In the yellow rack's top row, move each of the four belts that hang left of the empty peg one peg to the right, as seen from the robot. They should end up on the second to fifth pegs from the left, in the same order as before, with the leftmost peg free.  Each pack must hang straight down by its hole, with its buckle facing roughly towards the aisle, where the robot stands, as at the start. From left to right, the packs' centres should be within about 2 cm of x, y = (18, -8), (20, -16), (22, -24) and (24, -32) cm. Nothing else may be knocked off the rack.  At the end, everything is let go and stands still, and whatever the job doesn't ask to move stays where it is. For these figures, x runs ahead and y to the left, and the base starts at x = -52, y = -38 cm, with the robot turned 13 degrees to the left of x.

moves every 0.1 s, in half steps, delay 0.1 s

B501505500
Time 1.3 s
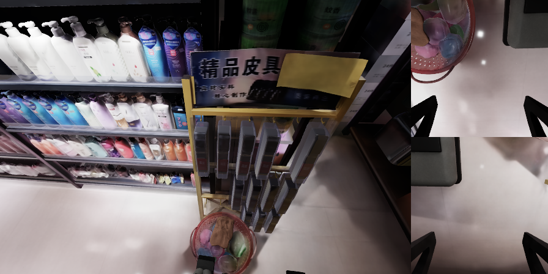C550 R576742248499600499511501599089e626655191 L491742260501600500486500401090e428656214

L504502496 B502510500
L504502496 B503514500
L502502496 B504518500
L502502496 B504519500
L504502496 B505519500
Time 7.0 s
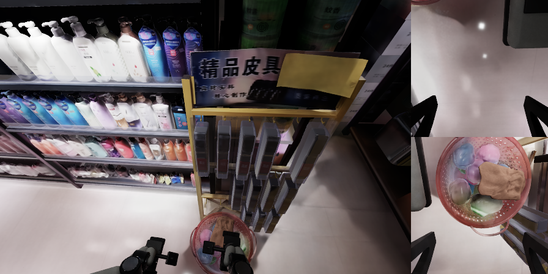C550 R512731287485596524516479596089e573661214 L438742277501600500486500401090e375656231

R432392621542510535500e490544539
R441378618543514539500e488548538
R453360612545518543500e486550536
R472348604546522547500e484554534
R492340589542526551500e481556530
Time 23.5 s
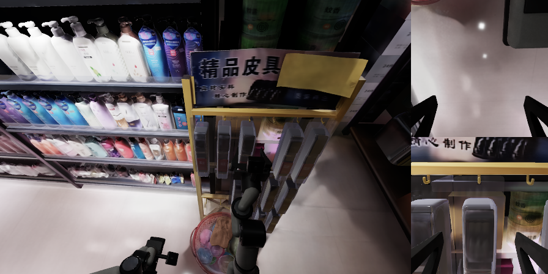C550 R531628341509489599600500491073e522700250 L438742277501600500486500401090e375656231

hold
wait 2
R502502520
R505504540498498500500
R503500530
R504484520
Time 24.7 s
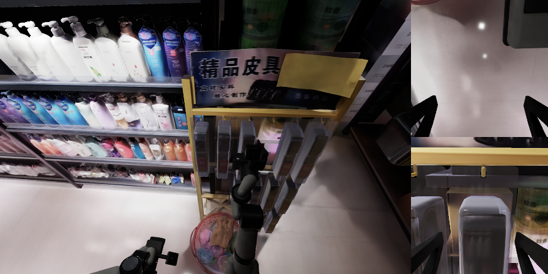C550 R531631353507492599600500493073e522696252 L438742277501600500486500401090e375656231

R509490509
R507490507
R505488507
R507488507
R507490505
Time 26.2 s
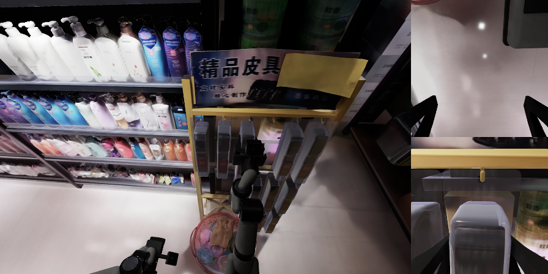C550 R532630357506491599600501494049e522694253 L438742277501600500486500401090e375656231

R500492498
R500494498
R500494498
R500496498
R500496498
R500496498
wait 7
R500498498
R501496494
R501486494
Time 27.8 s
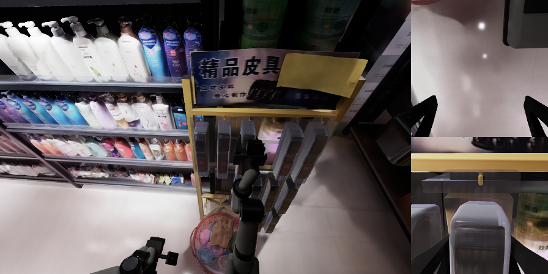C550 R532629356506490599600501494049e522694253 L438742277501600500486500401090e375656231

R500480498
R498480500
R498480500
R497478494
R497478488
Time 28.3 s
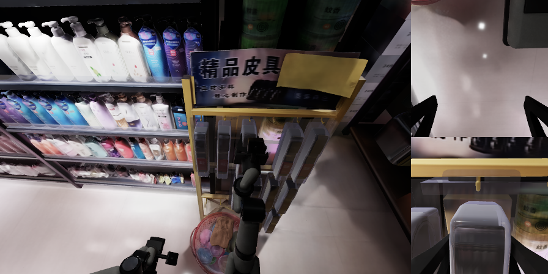C550 R533628356507492599600501493049e522692254 L438742277501600500486500401090e375656231

R496476480
R495474470
R504476465504500500490
R514482464502500500490
R544512477494500499490
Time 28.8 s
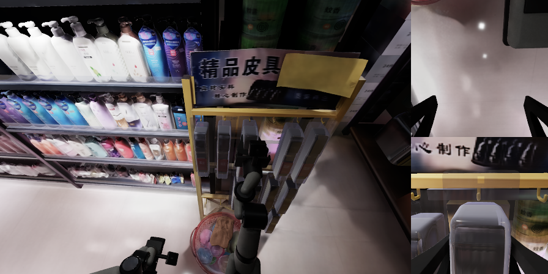C550 R533623350506490599600501494049e523692254 L438742277501600500486500401090e375656231

R559522485492500499490
R545524493494502501490
R532520500
R529514503
R540512501496500500490
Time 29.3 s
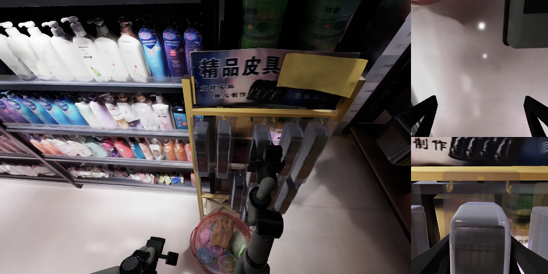C550 R543625347506493600600501494049e528693252 L438742277501600500486500401090e375656231

R537516504
R521514508
R515508508
R515506508
R513506507
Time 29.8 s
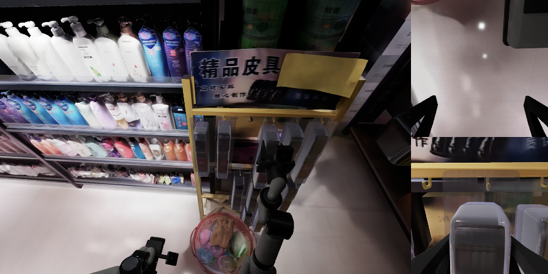C550 R550626347507494600600501493049e532693251 L438742277501600500486500401090e375656231

R511508507
R509506507
R505506509
R503506512
R503506512
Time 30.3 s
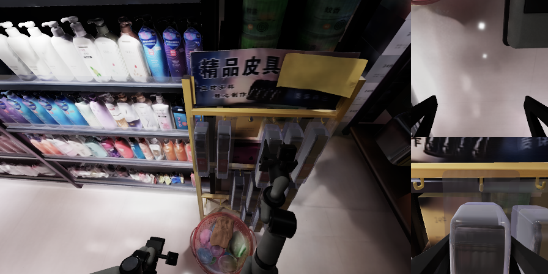C550 R552626348507494600600501493049e532692251 L438742277501600500486500401090e375656231

R503508508
R502506504
R502506504
R502504504
R502506504
R502504502
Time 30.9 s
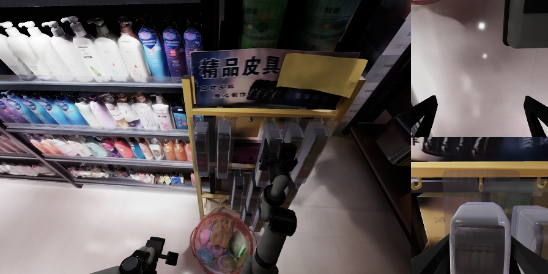C550 R552627349506494600600501494049e533692251 L438742277501600500486500401090e375656231

hold
R502504502
hold
R500504502500500500506
R500506502
R499506506
R499508510
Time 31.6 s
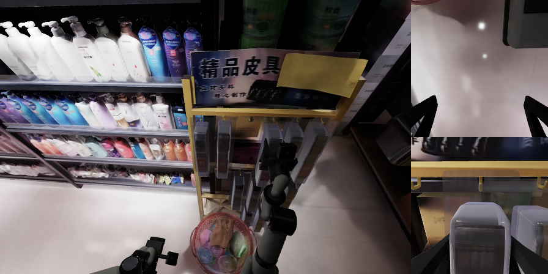C550 R552627349506494600600501494049e533692251 L438742277501600500486500401090e375656231

R500508514
R497504512
R495502513
R493504513
R495502509
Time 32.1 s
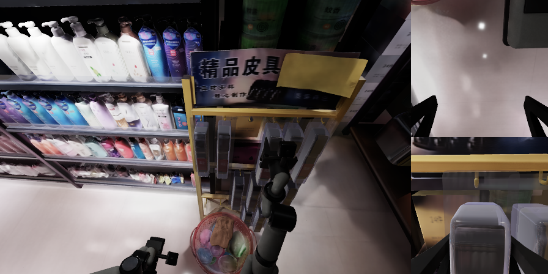C550 R554628352507494600600501493049e533691251 L438742277501600500486500401090e375656231

R495506507
R495508509
R495508509
R493512509500500500500
R493514509504500500500
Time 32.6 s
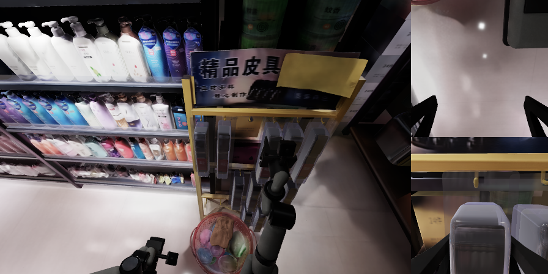C550 R554629353507494600600501494049e533692251 L438742277501600500486500401090e375656231

R493516507
R493516507
R493510505
R492506503
R492506503
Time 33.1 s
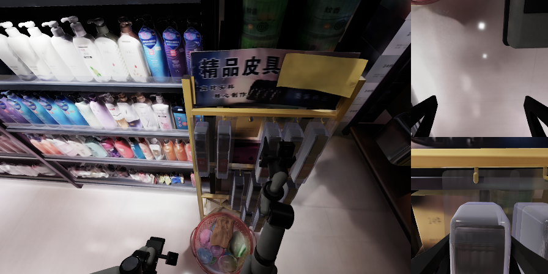C550 R554630354507492599600501494049e532693251 L438742277501600500486500401090e375656231

R492506503
R494504503
R496504502
R498504500
R498504500
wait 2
R498500500500500500516
R498500500500500500516
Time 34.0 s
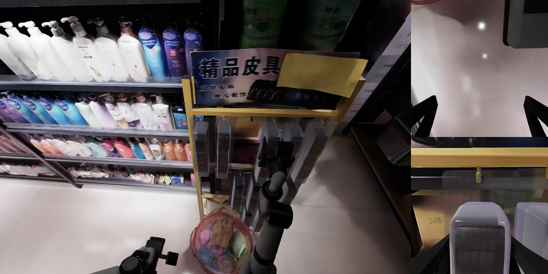C550 R553630355507492599600501494051e532693251 L438742277501600500486500401090e375656231

R500500500500500500511
hold
hold
hold
R502502486
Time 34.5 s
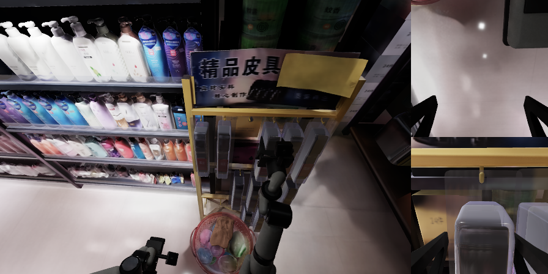C550 R552630355506492599600501494063e532693251 L438742277501600500486500401090e375656231

R501502472
R501504456
R502510447
R498508448500500500500
R491508455504500500500
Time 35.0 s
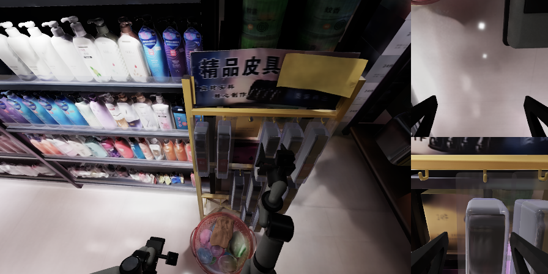C550 R551629345506491599600500494063e532697249 L438742277501600500486500401090e375656231

R462508470502500500511
R440510483498500502511
R441504495498498502507
R448500500
R442504505
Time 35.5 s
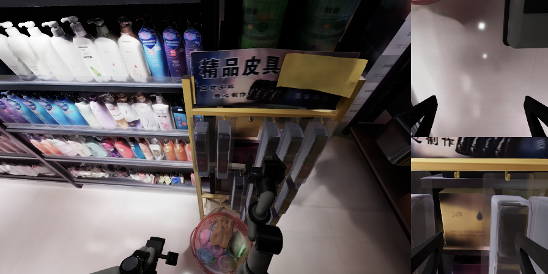C550 R541629339507489599600500493073e528701248 L438742277501600500486500401090e375656231

R418502506e469500508
R428498504
R432498506
R434498508
R459500509
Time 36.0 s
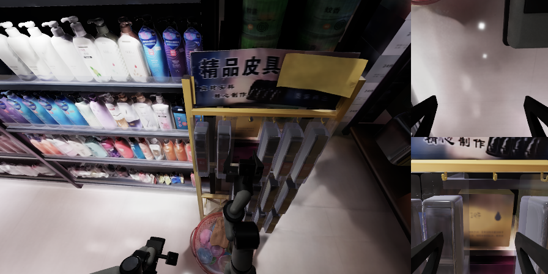C550 R523628340507489599600500493073e520701250 L438742277501600500486500401090e375656231

R469500508
R468500506e462500504
R464502506e458502503
R469506508
R481512508
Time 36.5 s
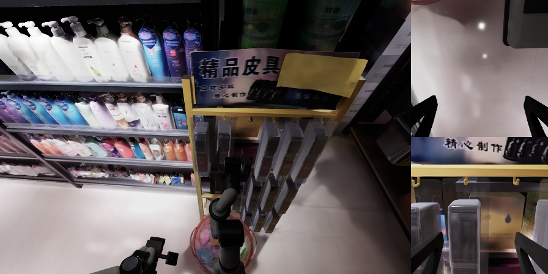C550 R515627341508488599600500493073e513700252 L438742277501600500486500401090e375656231

R483512508
R491510505
R491508507e476502499
R491508509e474502499
R481508512
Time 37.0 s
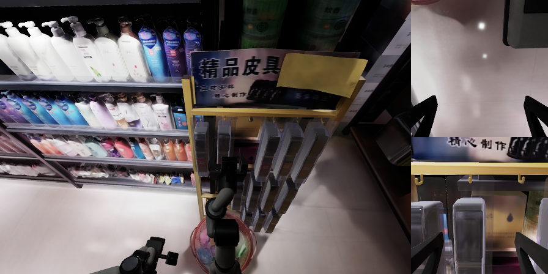C550 R513627341508489599600500492073e510700252 L438742277501600500486500401090e375656231

R485508512
R489508509
R491506507
R495506507
R496506504
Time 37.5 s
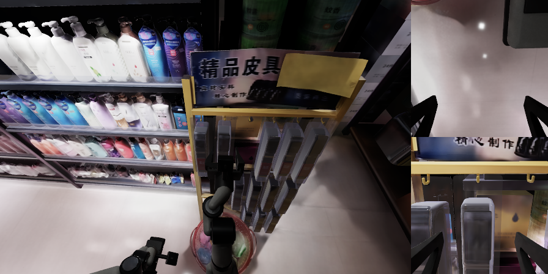C550 R511628342507489599600501493073e508700252 L438742277501600500486500401090e375656231

R496506504
R496506504
R496504504
hold
hold
hold
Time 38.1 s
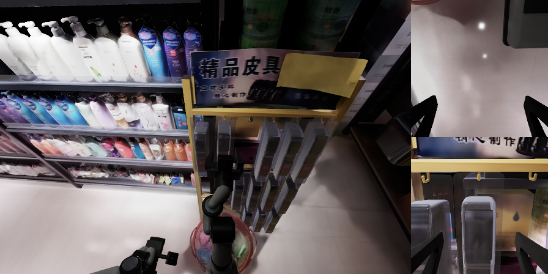C550 R511628343507490599600501493073e507699252 L438742277501600500486500401090e375656231

R500500520
R502500538
R505500530
R509490521
R505490524
R507494527
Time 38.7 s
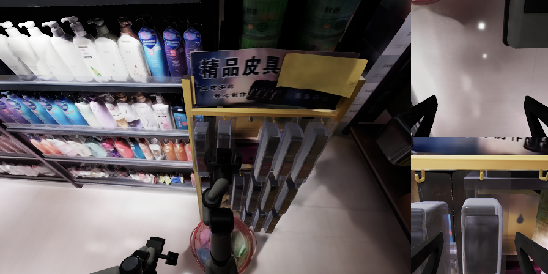C550 R510629350506491599600500494073e507698253 L438742277501600500486500401090e375656231

R509494521e487488506
R508492513e484490504
R501492512
R505496511
R507496511
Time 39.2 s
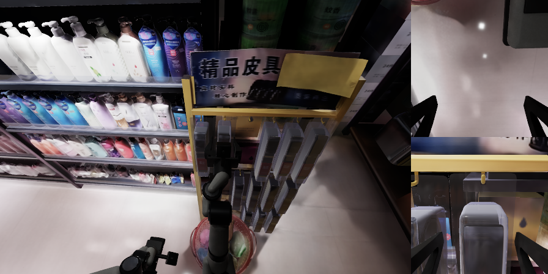C550 R510629355506491599600500494073e504695254 L438742277501600500486500401090e375656231

R507494509
R505494509
R507494507
R507494507
R506494503502500500491
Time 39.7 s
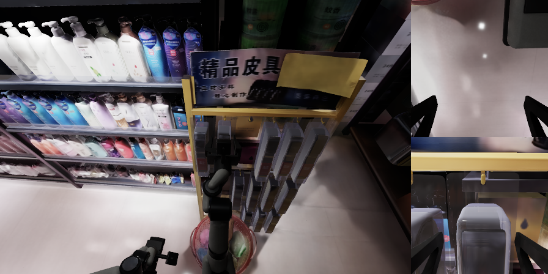C550 R511629357506491599600500494073e504694254 L438742277501600500486500401090e375656231

R506494499500500500491
R508496499500500500482
R508494499500500500482
R508496499500502500482
R504496498500500500482
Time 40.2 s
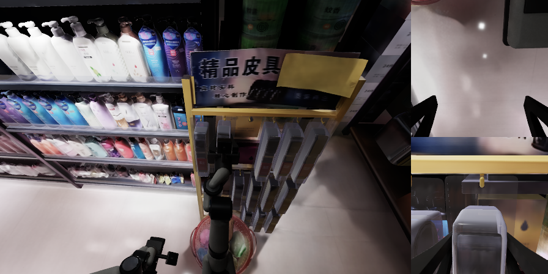C550 R511629358506490599600501494049e504694254 L438742277501600500486500401090e375656231

R502496498502500500491
R502498500502500500491
R502500500500500500491
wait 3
R502496496
R501494492
R501480492
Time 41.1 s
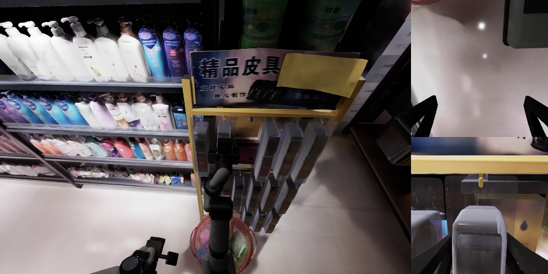C550 R511629357506491599600500494049e504693255 L438742277501600500486500401090e375656231

R499470494
R498468496
R494474497
R493480495
R493478489
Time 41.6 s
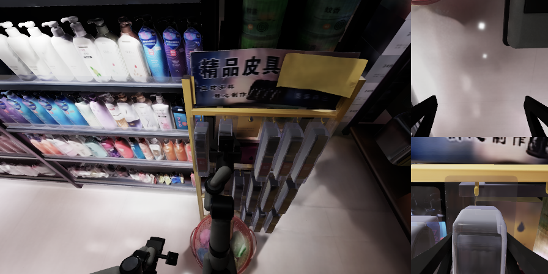C550 R512626357507492599600500493049e505691255 L438742277501600500486500401090e375656231

R491478479
R493476471
R502478466
R510482463502500500490
R533502470496500500490
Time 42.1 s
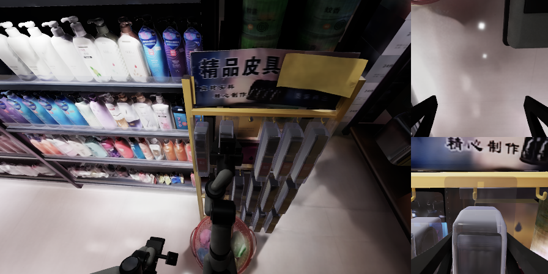C550 R513623352507492599600501493049e505692255 L438742277501600500486500401090e375656231

R550512480
R543506487
R533504492498500498490
R526502497
R536494494
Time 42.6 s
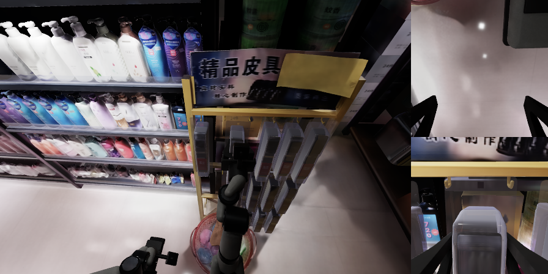C550 R523626349507496600600501493049e511693255 L438742277501600500486500401090e375656231

R525492493
R512490497
R512490499
R512490501
R506492501
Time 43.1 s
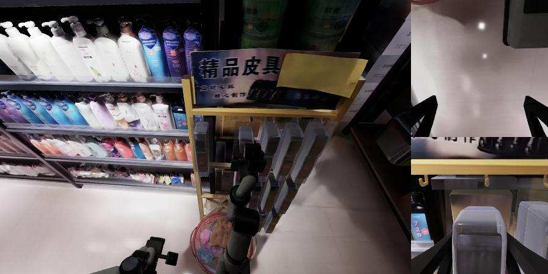C550 R530627349507496600600501493049e515694254 L438742277501600500486500401090e375656231

R502492502
R502492502
R501492506
R497492508
R497492506
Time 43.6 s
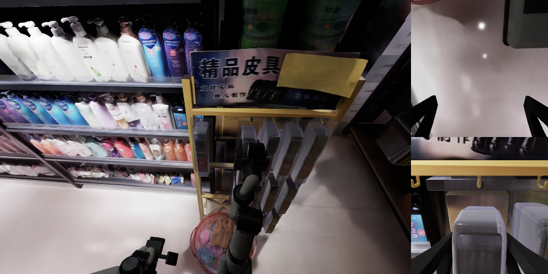C550 R532627350507495600600500493049e516693255 L438742277501600500486500401090e375656231

R496492502
R494490501
R492492499
R494492499
R494494501
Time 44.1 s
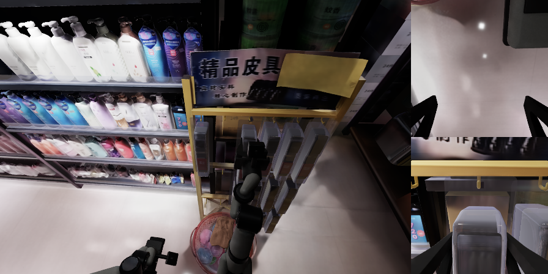C550 R532627350507495600600500493049e516693255 L438742277501600500486500401090e375656231

R496496500
R496498500
hold
hold
R499500506500500500506
R499500512
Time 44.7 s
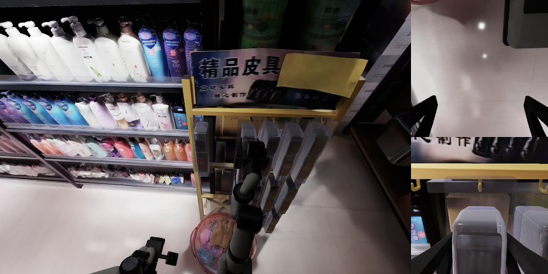C550 R532626350507494600600500493049e516693255 L438742277501600500486500401090e375656231

R500502514
R499500512
R501502512
R503504510
R505504506
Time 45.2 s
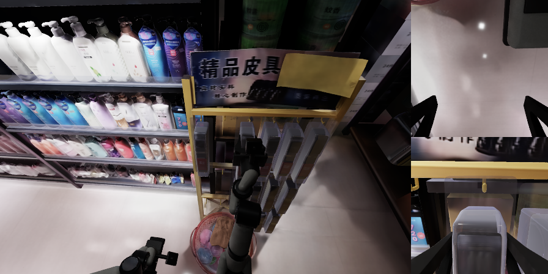C550 R531627354506495600600499494049e515692255 L438742277501600500486500401090e375656231

R505504506
R505508507
R505508507
R505510506
R505514506502500502500
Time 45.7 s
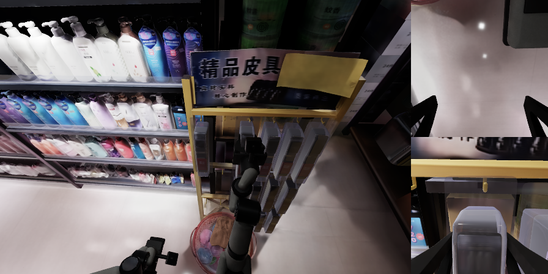C550 R531627355506494600600499494049e515692255 L438742277501600500486500401090e375656231

R504514504504500502500
R504514502
R502508500
R502504500
R502504500
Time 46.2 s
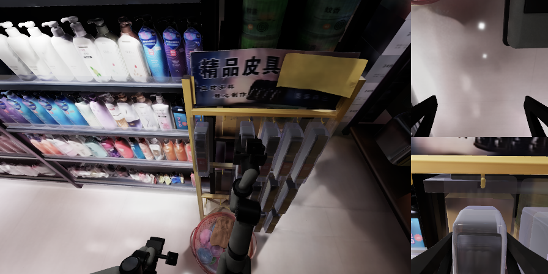C550 R532628356506492600600500494049e515693255 L438742277501600500486500401090e375656231

R500504500
R500504500
R502504500
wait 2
R500502500500502500516
R500502500500502500516
R502502500500500500511
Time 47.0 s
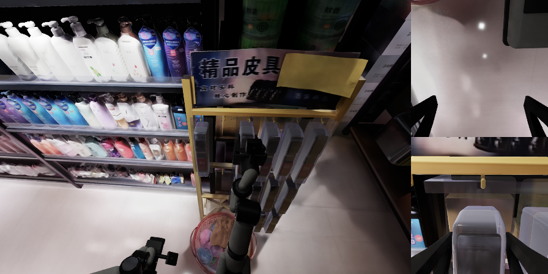C550 R532628356506492599600500494058e515694254 L438742277501600500486500401090e375656231

R502504502
R500504502
R500504502
R501504488
R499504472
R497502454
R492504447
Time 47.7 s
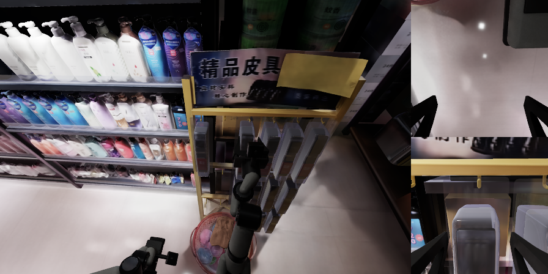C550 R532628352507491599600501493063e515695254 L438742277501600500486500401090e375656231

R486504449
R477504456502500500500
R454506471502500500511
R438506483500500500511
R449504492500498500507
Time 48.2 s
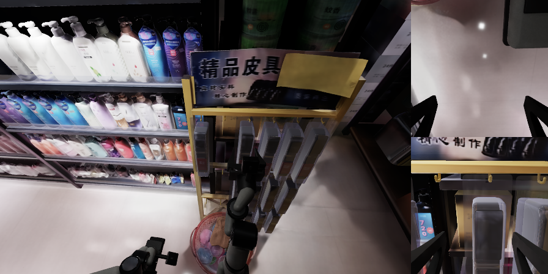C550 R525628341506490599600500494070e514700251 L438742277501600500486500401090e375656231

R451500496
R444504500
R420502505
R426500509
R434504508
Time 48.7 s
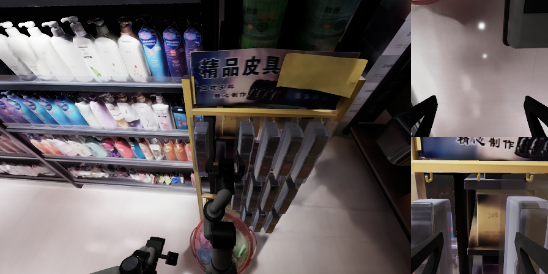C550 R509628341506489599600500494073e506701251 L438742277501600500486500401090e375656231

R438506507
R460504505
R468502506
R470502505e468496498
R468502506e465496496
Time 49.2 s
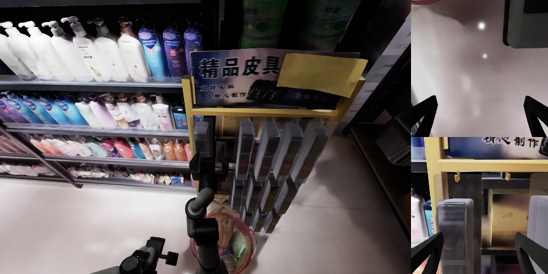C550 R498628342507489599600500493073e500700251 L438742277501600500486500401090e375656231

R470502505
R478504505
R480502504
R490502503
R490502503
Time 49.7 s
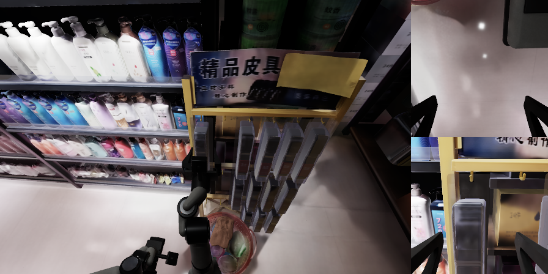C550 R493629343506490599600500494073e495699250 L438742277501600500486500401090e375656231

R489500505
R487500508e480494498
R487500508e480494498
R485500506
R488502503
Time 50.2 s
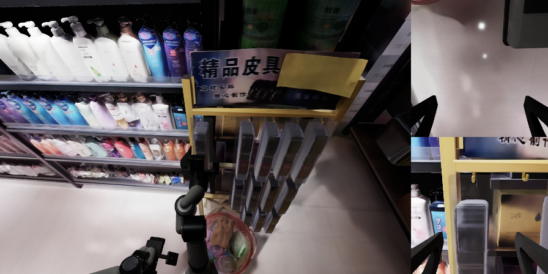C550 R492628344507489599600500493073e493699250 L438742277501600500486500401090e375656231

R494502501
R494502501
R494502501
R494500501
R494500501
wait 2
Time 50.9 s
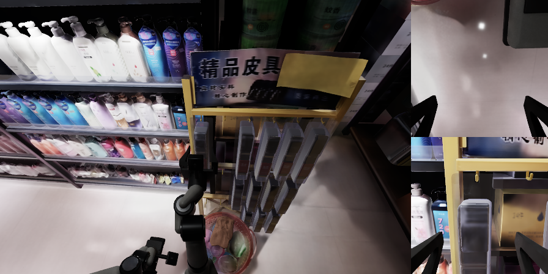C550 R491629344506490599600500494073e492698250 L438742277501600500486500401090e375656231

hold
hold
R500500520
R501502540
R506504532
R507496523
